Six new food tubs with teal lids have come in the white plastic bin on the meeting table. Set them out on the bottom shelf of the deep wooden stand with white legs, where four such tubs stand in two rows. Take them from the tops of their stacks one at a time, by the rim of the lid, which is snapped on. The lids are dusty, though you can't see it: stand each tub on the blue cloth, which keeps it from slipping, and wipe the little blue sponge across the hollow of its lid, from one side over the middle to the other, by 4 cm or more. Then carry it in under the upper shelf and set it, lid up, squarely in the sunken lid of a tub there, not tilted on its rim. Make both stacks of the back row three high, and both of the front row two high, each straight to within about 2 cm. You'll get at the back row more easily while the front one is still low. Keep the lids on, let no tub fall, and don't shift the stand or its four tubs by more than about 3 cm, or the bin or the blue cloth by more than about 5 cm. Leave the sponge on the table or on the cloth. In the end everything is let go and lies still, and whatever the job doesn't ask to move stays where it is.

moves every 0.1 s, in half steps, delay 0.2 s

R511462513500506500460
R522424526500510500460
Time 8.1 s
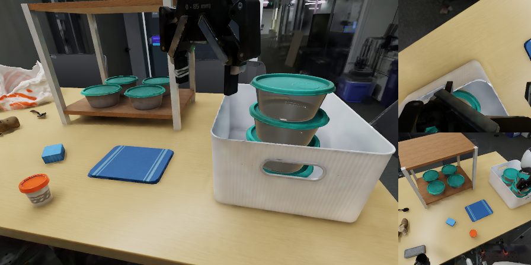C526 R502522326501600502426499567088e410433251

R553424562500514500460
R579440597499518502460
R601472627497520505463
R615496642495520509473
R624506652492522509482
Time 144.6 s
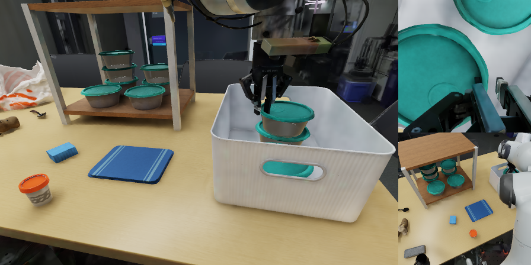C526 R540553384499600500403499476024e450461311

R503504504
R502504501
R502504501
R502504501
R502504501500500500476
R502504501500500500476
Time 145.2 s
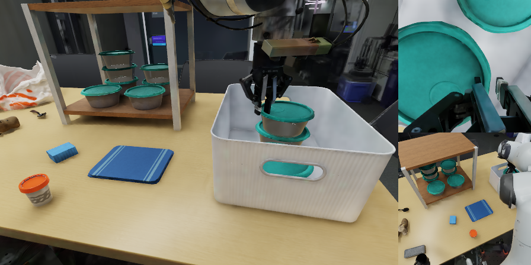C526 R541553384499600500403499475024e450461311

R500504500500500500479
R497504501499500502489
R496504500499500502495
R498504499499500502495
R498504499499500502495
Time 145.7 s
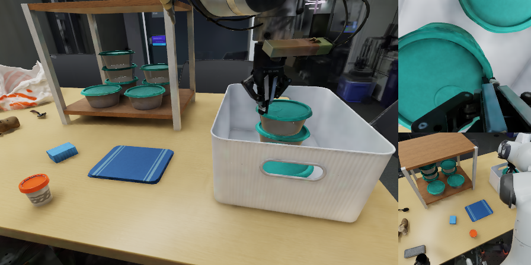C526 R541553385500600501403500475005e450461310

R498504499
R498504499
R498504499
R498504499
R498466499
R498428499
R497374498
R495330497
R478318490497504501495
R461324483497506498495
R425366474494512499495
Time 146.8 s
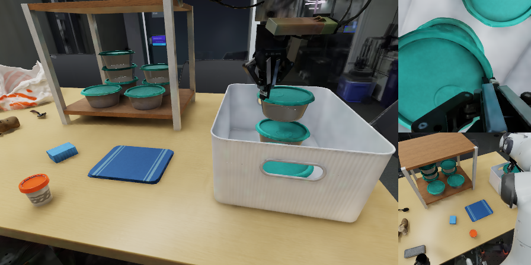C526 R541540387499600502403499474005e450459309

R393402470492518498495
R353444464491522500495
R323472456491526500495
R308490450494526499495
R304500445495526497495
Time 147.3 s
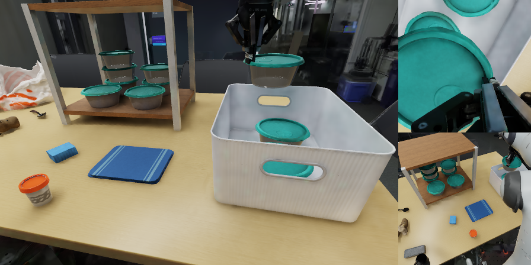C526 R528521387498600503402499480005e442450302

R305512439497526496495
R309520436497526496495
R314530435500526496495
R319538438500526496495
R326548439500524496495
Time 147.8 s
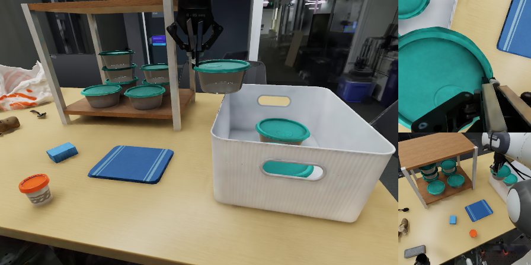C526 R493523385497600500400497494005e428438288

R329554441501524494495
R335560442499524493495
R339562444499524493495
R359570449499522493495
R382578452501520494495
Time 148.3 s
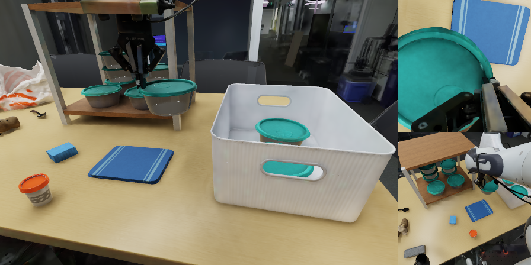C526 R460535381497600500400497507005e420434274

R431590459502514492495
R467600465501510494495
R492586473499508493495
R502572480498506495495
R505540487498504495495
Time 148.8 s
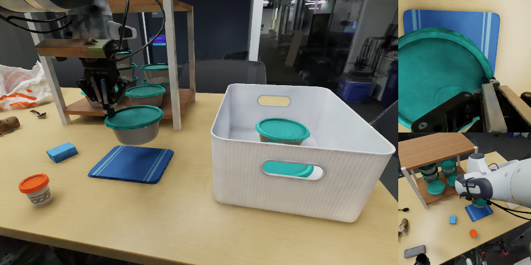C526 R441552376497600501401497515005e417433272

R504516489498504495495
R503500490500504496495
R503492490
R504492489
R502492488
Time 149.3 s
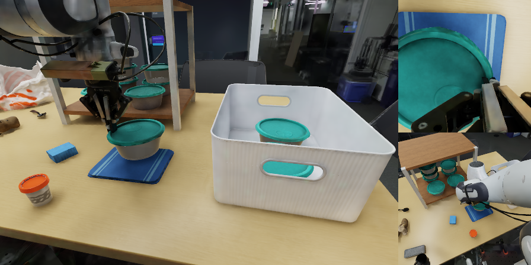C526 R441560376498600500401498515005e418434276

R502492488
R501492489
R500492491
R499494493
R500498496
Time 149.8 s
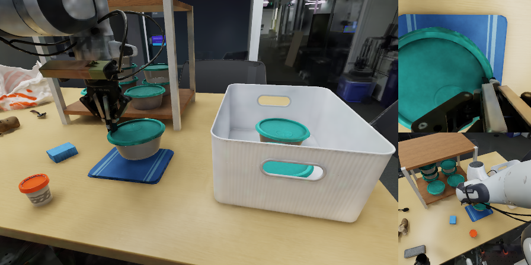C526 R442560375499600500401499517005e418433275

hold
hold
hold
hold
R500514504
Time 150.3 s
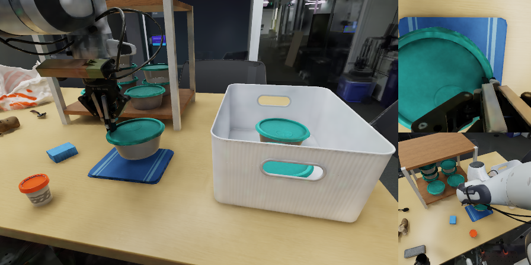C526 R442559374500600501401500517005e418433274

R501526507
R501536510
R503540511
R503536511
R502530513
R503520511
R503514511
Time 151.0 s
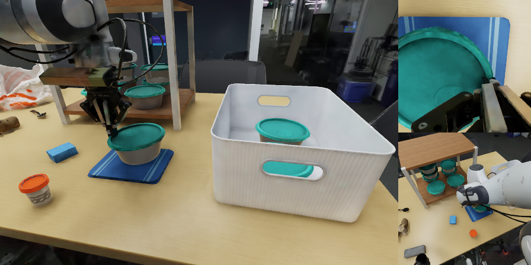C526 R442564374500600500401500517005e418434276

R501510510500500500525
R501508510500500500525
R501506510500500500523
R501506510500500500514
R502506508500500500505
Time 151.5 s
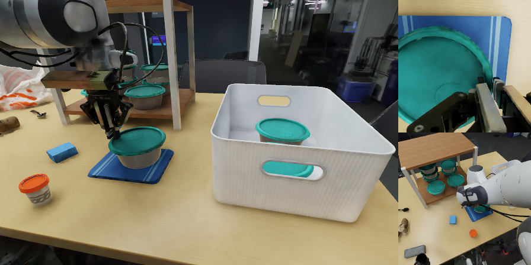C526 R442565374500600500401500517020e418434278

R502506508
R501504507
R502502505
hold
hold
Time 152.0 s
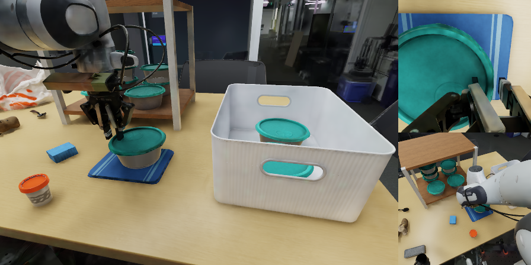C526 R442566375500600500401500517030e418434279

hold
hold
R491472500
R484446500499504502500
R447440500499512502540
R411444499499522502540
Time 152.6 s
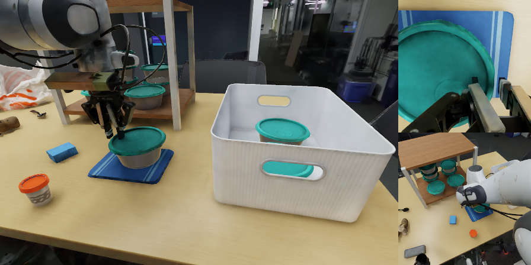C526 R442565376500600501401500517030e418434279

R369464496499530502538
R347482495497536501529
R340500491496540503520
R342510487496542503511
R367544488496542503500
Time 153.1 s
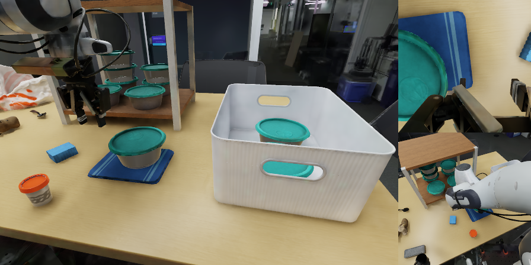C526 R423559380501600502405500532063e415434276

R389574490496542503500
R428592494499532502500
R457598494499524502500
R484570496497514501500
R496538495498508499500
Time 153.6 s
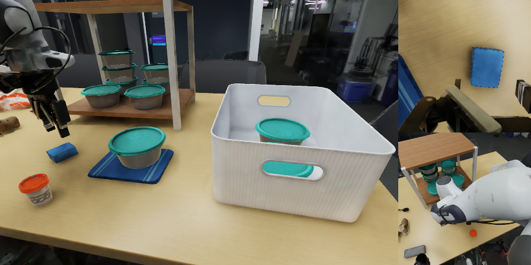C526 R400567380500600501415500553070e411435281

R502512497
hold
R503494499
R501494498
R502496497
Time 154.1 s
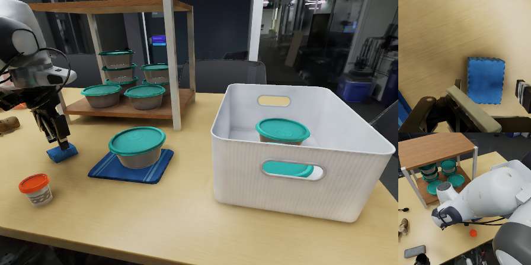C526 R398575380500600500418500557070e411436287

R502496497
R502496497
R502496497
R502498497
R501498494
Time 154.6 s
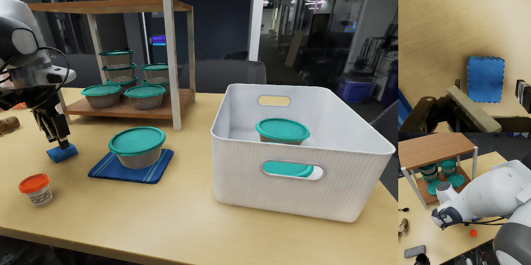C526 R399574380500600500418500557070e411436287

R501500494
R501502494
R501502494
R502500497
hold
